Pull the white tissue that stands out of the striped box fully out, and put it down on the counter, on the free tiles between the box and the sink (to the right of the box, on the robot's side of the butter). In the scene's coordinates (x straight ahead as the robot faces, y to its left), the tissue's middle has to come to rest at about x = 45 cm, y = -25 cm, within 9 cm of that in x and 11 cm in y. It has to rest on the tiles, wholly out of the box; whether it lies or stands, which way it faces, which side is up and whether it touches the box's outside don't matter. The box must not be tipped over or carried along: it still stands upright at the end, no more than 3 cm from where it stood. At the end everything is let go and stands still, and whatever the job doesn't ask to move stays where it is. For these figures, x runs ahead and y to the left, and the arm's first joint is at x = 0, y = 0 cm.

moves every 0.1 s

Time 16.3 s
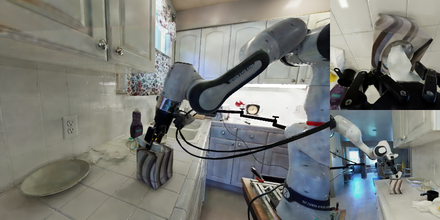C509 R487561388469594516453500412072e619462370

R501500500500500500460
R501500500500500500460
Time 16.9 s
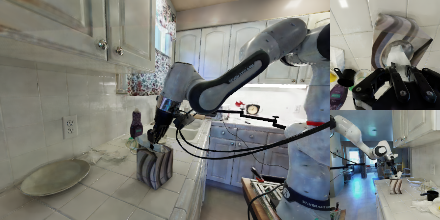C509 R487561388469594516453500412015e619462370

R501500500500500500481
R501500500500500500490
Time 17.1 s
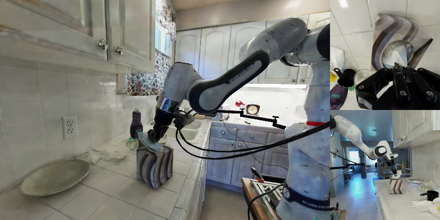C509 R487561388469594516453500412005e619462370

hold
hold
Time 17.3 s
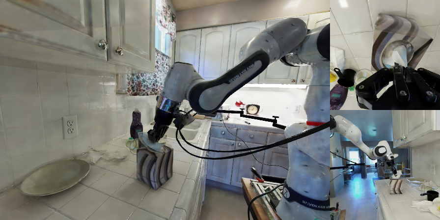C509 R487561388469594516453500412005e619462370

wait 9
R501491500
R501482500
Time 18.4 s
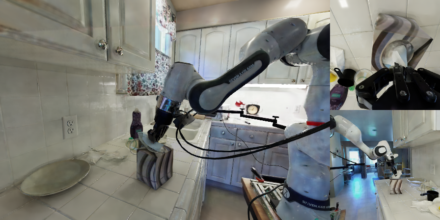C509 R487560388469594516453499412005e619462369

R501469500
R501459500
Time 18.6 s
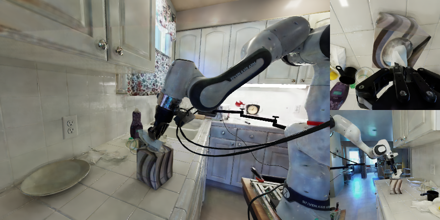C509 R487557389469593517453500412005e621462369

R500452499
R500450497
